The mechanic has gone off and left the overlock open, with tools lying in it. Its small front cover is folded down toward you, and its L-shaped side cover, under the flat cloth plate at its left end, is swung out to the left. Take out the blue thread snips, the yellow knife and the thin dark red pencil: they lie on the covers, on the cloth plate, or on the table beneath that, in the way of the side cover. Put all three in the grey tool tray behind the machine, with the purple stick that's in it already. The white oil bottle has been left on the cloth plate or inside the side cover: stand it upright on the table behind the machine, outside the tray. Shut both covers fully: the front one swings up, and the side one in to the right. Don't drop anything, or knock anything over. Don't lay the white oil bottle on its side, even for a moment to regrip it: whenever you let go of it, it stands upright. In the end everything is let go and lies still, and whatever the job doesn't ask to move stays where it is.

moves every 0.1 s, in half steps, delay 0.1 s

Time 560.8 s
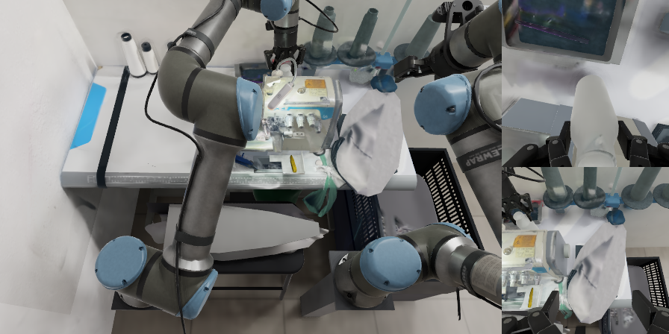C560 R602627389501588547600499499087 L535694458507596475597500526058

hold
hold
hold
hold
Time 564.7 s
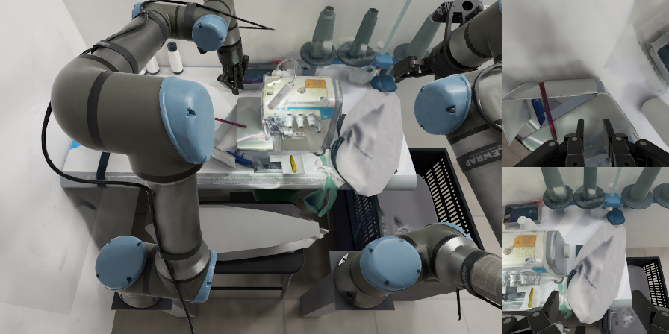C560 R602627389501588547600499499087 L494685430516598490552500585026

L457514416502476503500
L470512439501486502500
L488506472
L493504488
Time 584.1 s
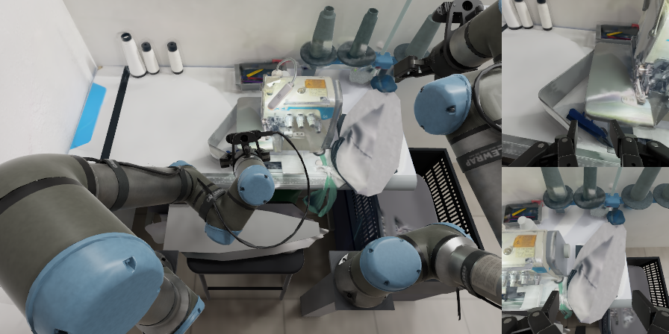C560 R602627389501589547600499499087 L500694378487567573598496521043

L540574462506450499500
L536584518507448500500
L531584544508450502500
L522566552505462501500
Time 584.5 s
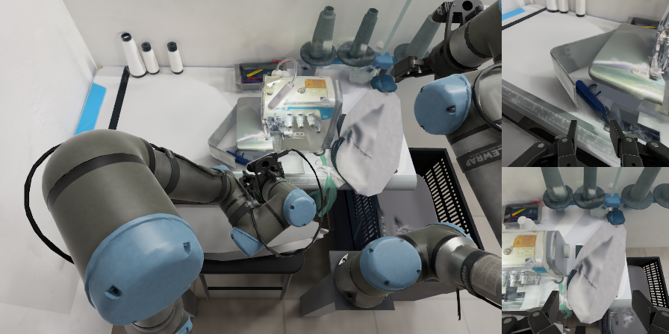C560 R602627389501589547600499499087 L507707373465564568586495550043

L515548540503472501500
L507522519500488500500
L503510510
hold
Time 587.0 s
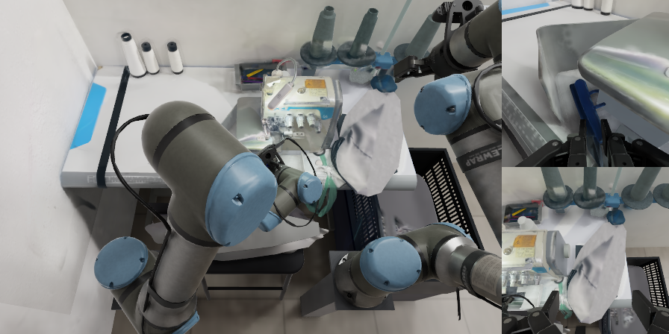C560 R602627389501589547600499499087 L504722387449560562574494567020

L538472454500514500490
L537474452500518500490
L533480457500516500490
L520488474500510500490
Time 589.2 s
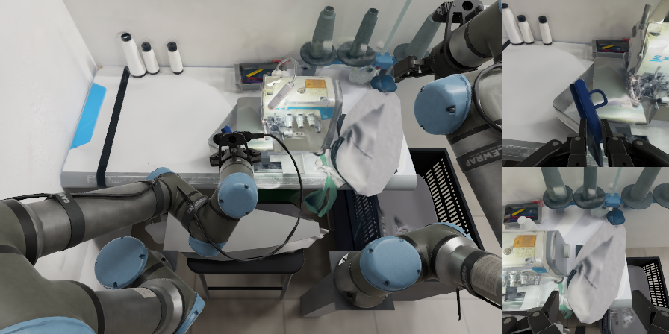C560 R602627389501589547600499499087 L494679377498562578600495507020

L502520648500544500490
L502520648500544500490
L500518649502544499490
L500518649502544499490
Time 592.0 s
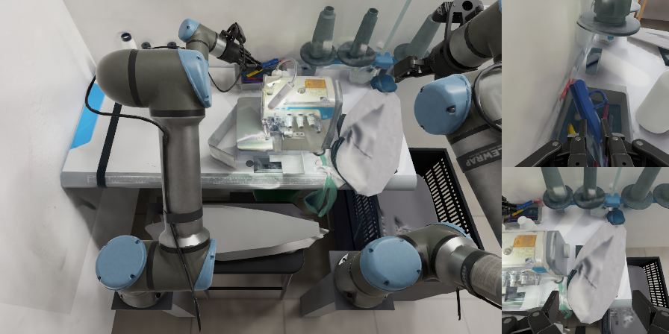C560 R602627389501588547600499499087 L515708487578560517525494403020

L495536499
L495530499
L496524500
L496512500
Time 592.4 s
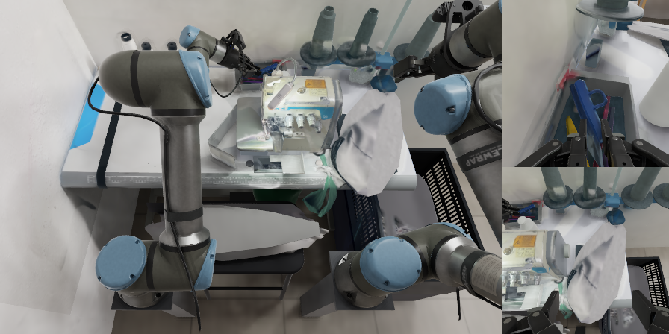C560 R602627389501588547600499499087 L515713487578560517525494403020

L497506499
L498500501500500500514
L498500501500500500513
L498500501500500500513
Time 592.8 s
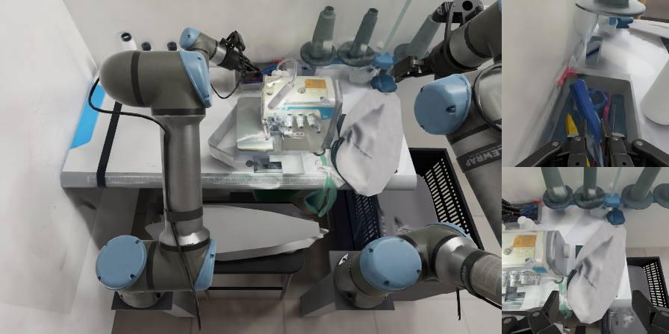C560 R602627389501588547600499499087 L515715487578560517525494403022

L498500501500498500508
hold
hold
hold
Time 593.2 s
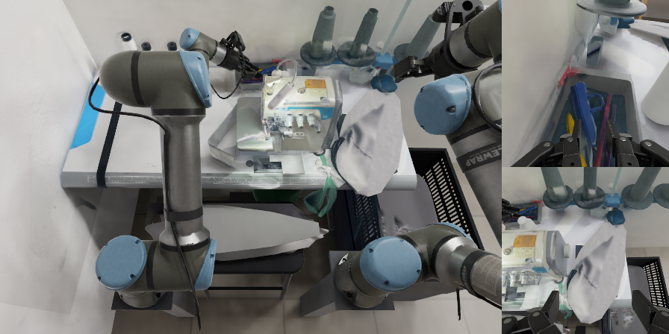C560 R602627389501588547600499499087 L515715487578560517526494403033

hold
L495480499
L490462499
L478444487
L469440479500502500500
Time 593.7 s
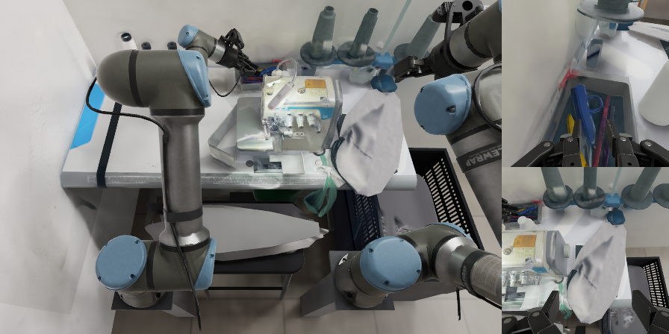C560 R602627389501588547600499499087 L513711486578560517526494404033

L443458448499504503489
L425478426500506504489
L408494401501508506479
L401492396502508508489
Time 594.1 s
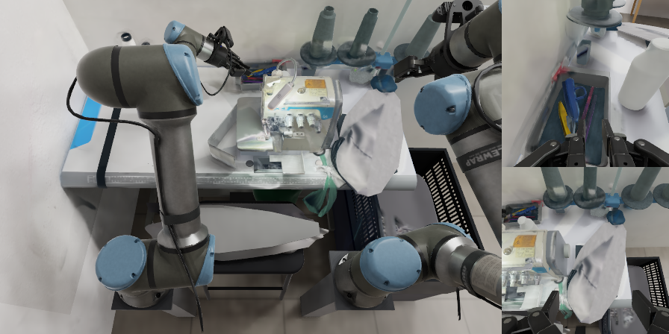C560 R602627389501588547600499499087 L503705476577562515523494403023

L398494388501508509480
L401496385501508509489
L414504376502514511488
L423512371503518517500
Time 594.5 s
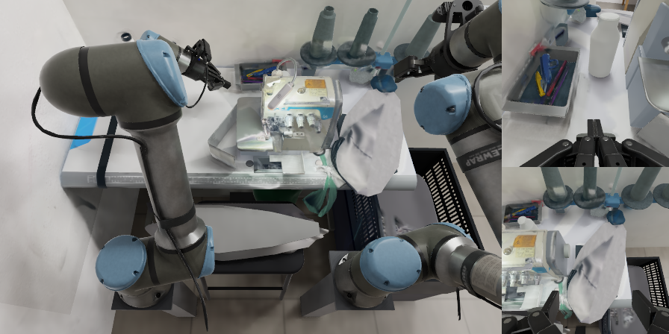C560 R602627389501588547600499499087 L484704456575566511518496402003

L440520364502520520500
L445524361503522521500
L454526360502518515500
L452526361504512511500
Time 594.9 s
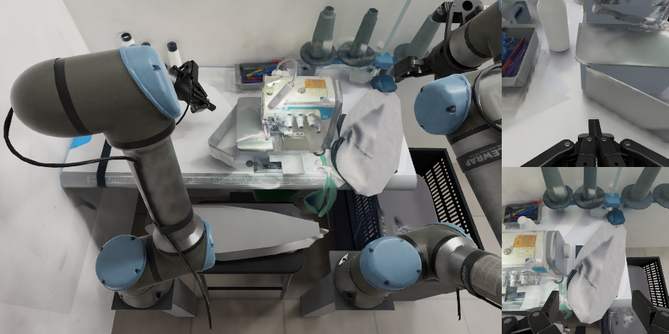C560 R602627389501588547600499499087 L473708431567574502505499400000

L466522381501506506500
L475516400
L509508429
L532504444
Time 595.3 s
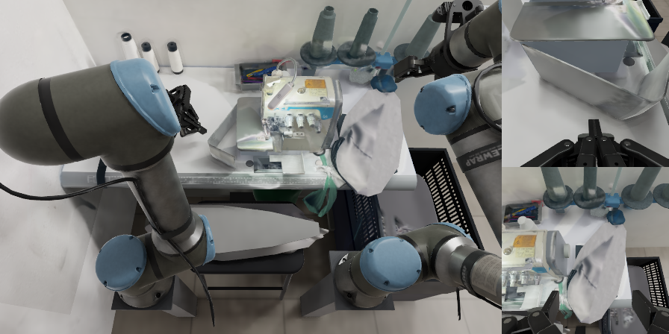C560 R602627389501588547600499499087 L467712409565576500501499400000

L547500465
L546498472
L554498477
L563498474
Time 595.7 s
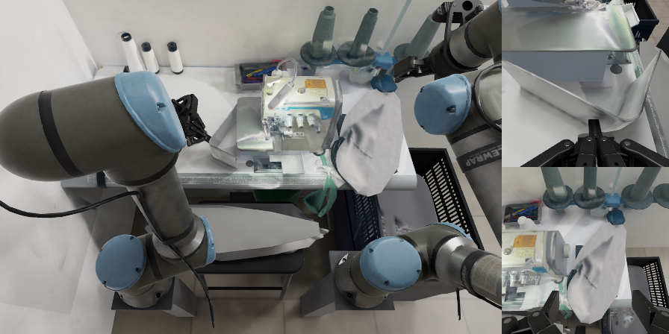C560 R602627389501588547600499499087 L475713402564576500501499400000

L570500477
L573498482
L559498490
L544500492
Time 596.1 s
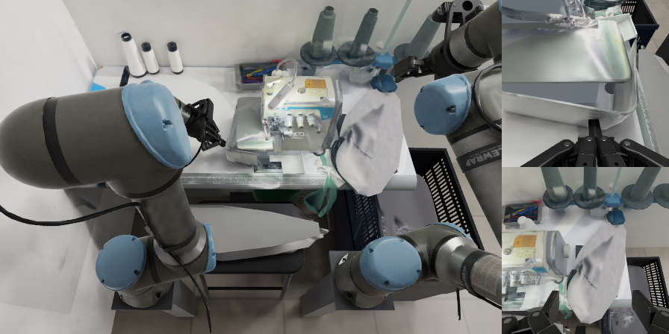C560 R602627389501588547600499499087 L487712399564577500501500400000

L527502495
L526500496
L515500498
L509500499
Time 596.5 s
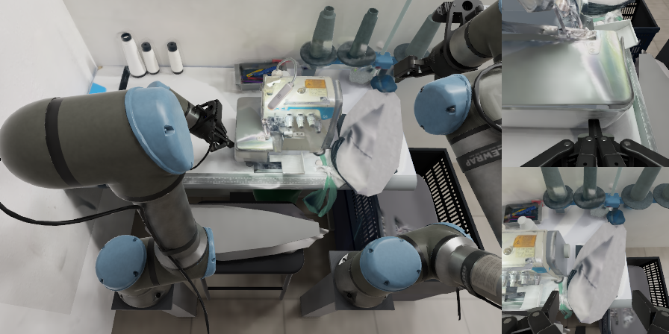C560 R602627389501589547600499499087 L492712398564577500501500400000

hold
hold
L486488497
L473478493
L463474473502486499500
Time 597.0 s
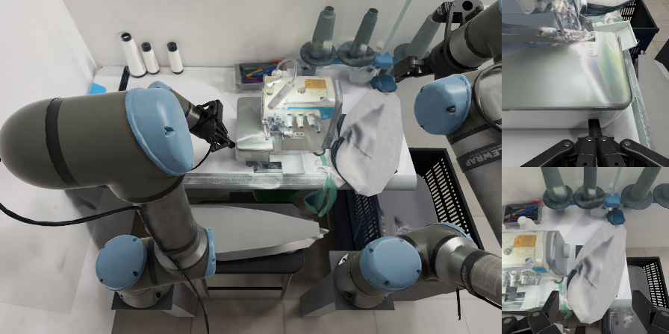C560 R602627389501589547600499499087 L491711397564576500501499400000

L468482454502472496500
L494496420503444493500
L516504402502428492500
L553512410503424493500
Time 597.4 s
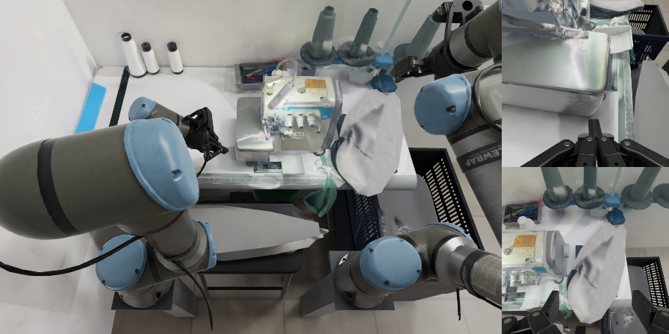C560 R602627389501589547600499499087 L487709387565575516523500403000

L552506446503448493500
L562510463502458496500
L551504465502464496500
L569512463501456497500
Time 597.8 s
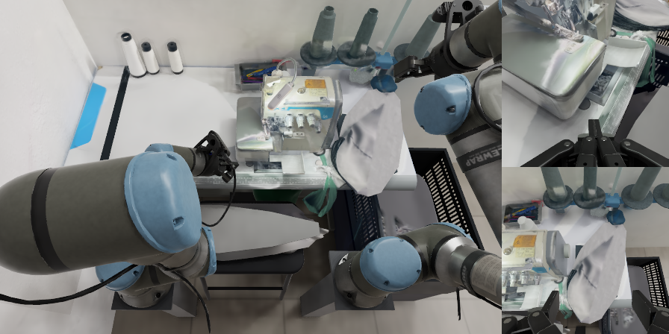C560 R602627389501589547600499499087 L497711377557572539556501417000

L563506474504462495500
L585514470504452495500
L567504479504462495500
L589510470504450495500
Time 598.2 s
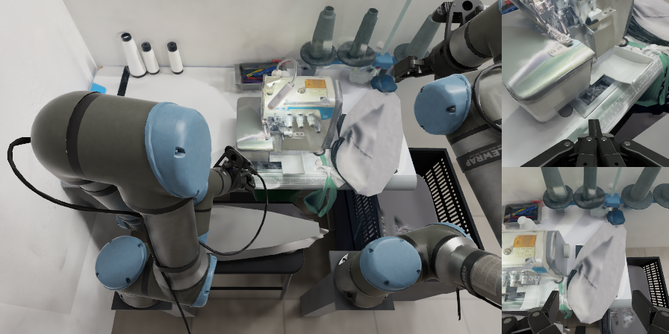C560 R602627389501589547600499499087 L510712371546570555576501435000

L557504482504464495500
L593508468506448494500
L596508470507448496500
L635510457508440498500
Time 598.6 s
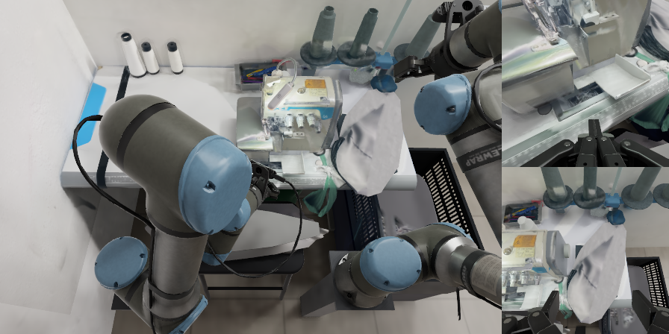C560 R602627389501589547600499499087 L523714367530567568592500460000

L598516481506456499500
L575520501503468498500
L535528531502486499500
L516530546
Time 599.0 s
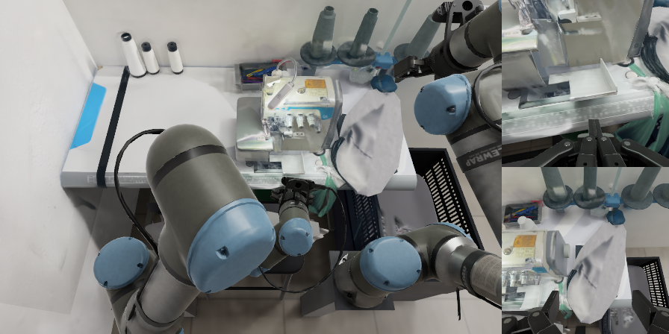C560 R602627389501589547600499499087 L541717364511565576599500486000

L500520554
L501508553
L502484543
L501470537
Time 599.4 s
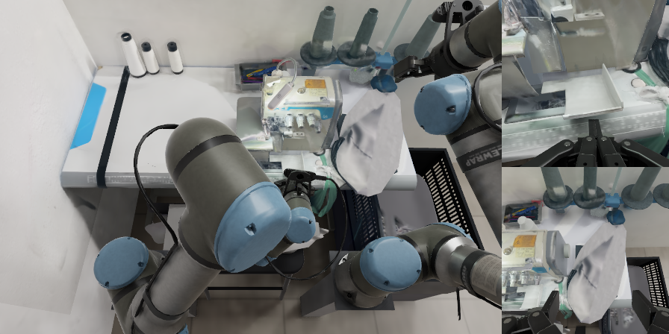C560 R602627389501589547600499499087 L542720373510565576599500487000

L502456534
L501450537
L501452544
L500456551
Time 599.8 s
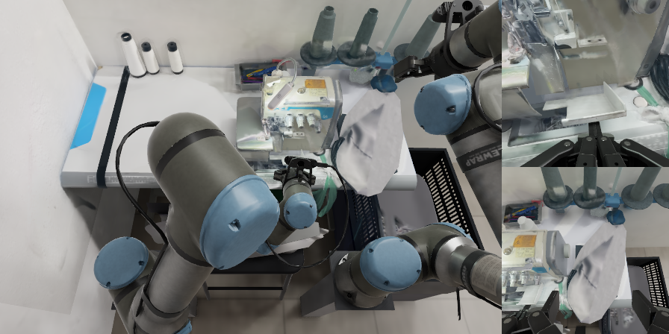C560 R602627389501589547600499499087 L542713379510565576599500487000

L501466556
L502472557
L500482547
L500486539
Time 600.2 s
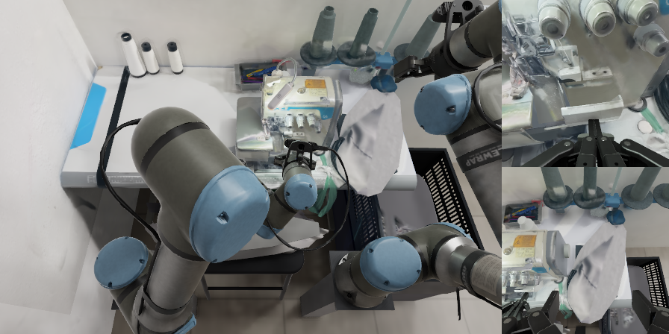C560 R602627389501589547600499499087 L542708389510565576599500487000

L499492526
L502494522
L502498511
L501498506
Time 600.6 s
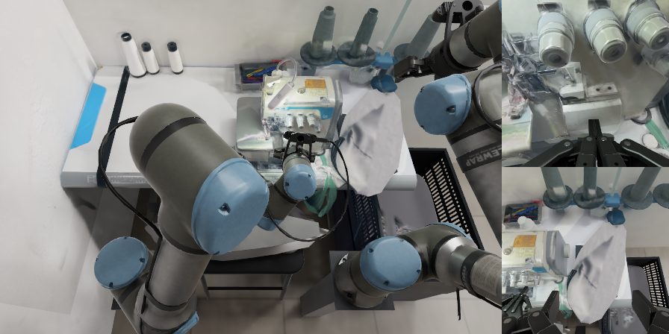C560 R602627389501589547600499499087 L541706394510565576599500487000

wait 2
L499500503
L500500504
L501500506
L501500506
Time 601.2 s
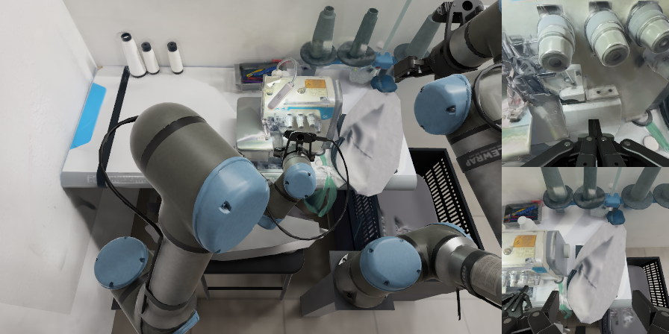C560 R602627389501589547600499499087 L541706394510564576599500487000

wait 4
L500492484
L499484468
L497470444500500500514
L493462434500500500506
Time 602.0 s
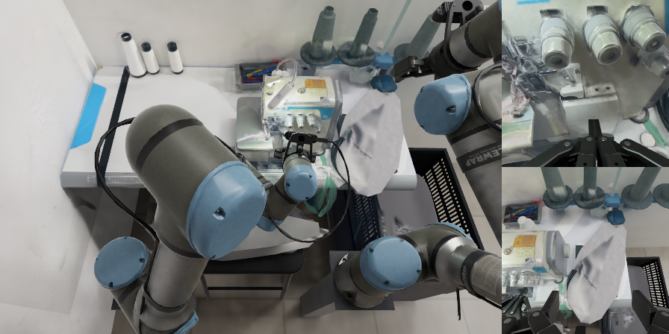C560 R602627389501589547600499499087 L541705391510565576599500487000

L485454437500500500528
L478452448502500499516
L474450457502500499540
L474450457500500500531
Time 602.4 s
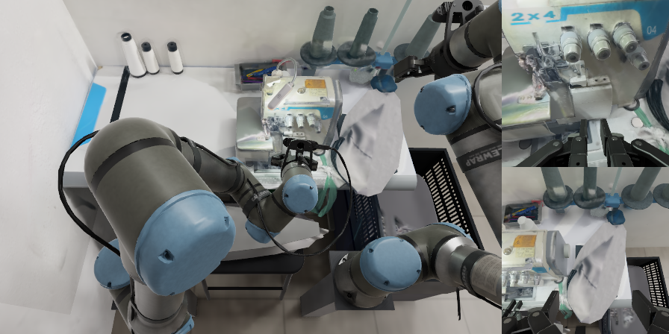C560 R602627389501589547600499499087 L539697381510564576599500487023

L474450457500500500540
L472450456500500500536
L475456462500500500539
L478460467500500500526
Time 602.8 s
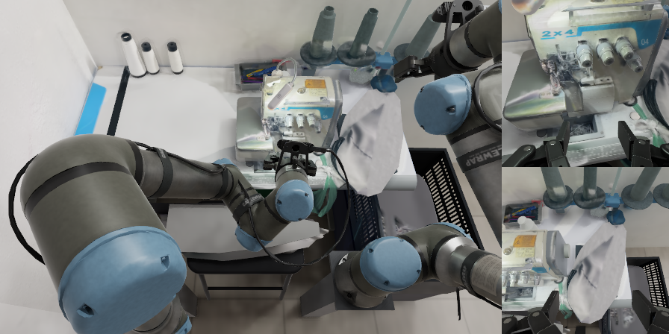C560 R602627389501589547600499499087 L534688373510564576599500487067

L488478479500500500515
L494490490
hold
hold
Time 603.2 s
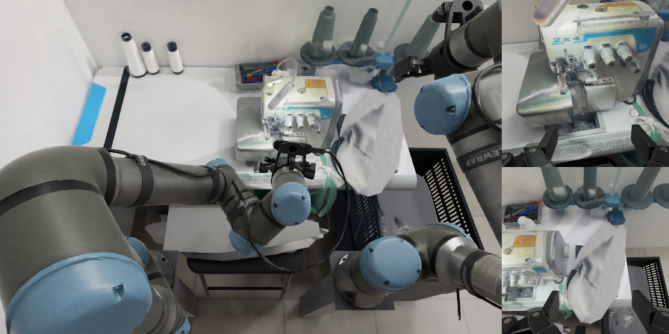C560 R602627389501589547600499499087 L532684370510564576599500487088

hold
hold
hold
hold
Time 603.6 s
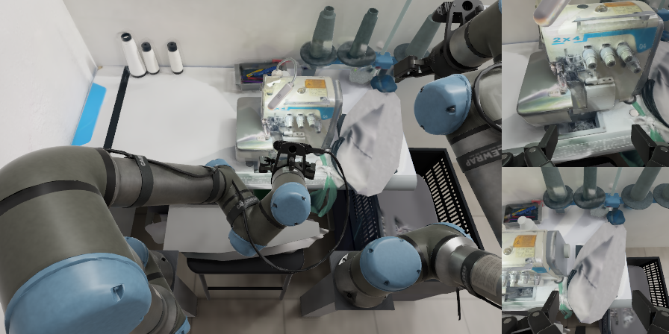C560 R602627389501589547600499499087 L532684370510564576599500487088

hold
hold
hold
hold
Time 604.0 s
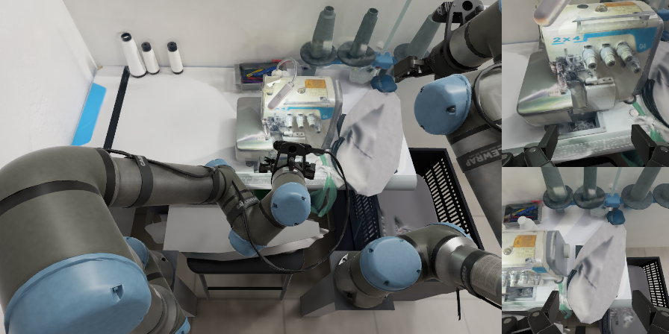C560 R602627389501589547600499499087 L532684370510564576599500487088

hold
hold
hold
hold
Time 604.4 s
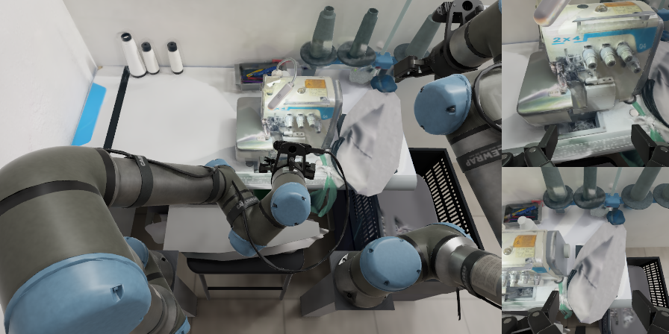C560 R602627389501589547600499499087 L532684370510564576599500487088

done
